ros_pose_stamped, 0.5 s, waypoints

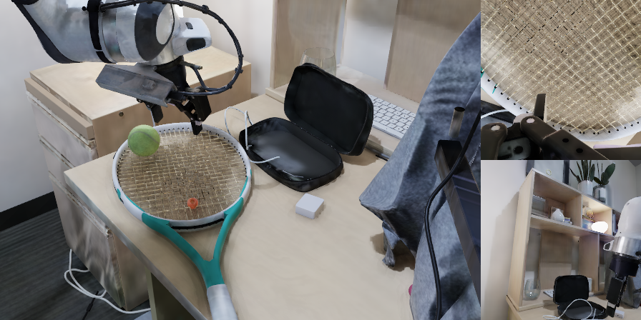R 690 93 115, 23 2 -97, -5 100 1, 86. Camera 37 -460 604, 70 45 -55, 54 -84 0
pose: {position: {x: 0.6905, y: 0.0929, z: 0.1152}, orientation: {x: -0.026, y: 0.993, z: 0.008, w: 0.116}}
gripper: {position: 0.0858}

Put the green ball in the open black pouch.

pose: {position: {x: 0.6754, y: 0.1932, z: 0.1334}, orientation: {x: -0.029, y: 0.990, z: 0.004, w: 0.135}}
gripper: {position: 0.0854}
